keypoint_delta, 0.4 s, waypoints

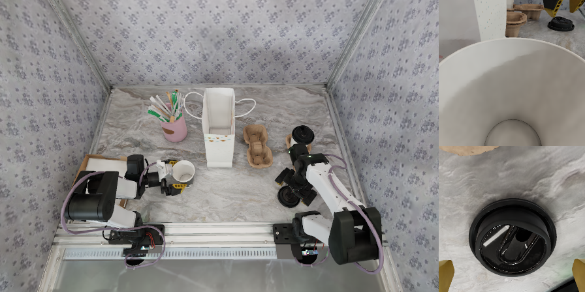R 274 901 313, 1 100 -2, 73 -2 -68, 92. L -154 887 375, 94 25 24, 25 -2 -97, 76. Camera 952, -1 87 50, 100 1 0

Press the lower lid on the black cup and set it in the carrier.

R500506497495499505501502498 L500500500499500504501500496
